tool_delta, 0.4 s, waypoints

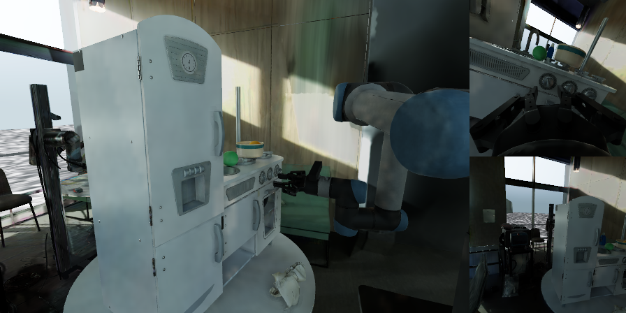R 177 255 898, -84 1 54, 50 -37 78, 45. Camera 207, 0 17 98, 100 1 0

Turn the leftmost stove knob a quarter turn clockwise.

R499503554500501496501
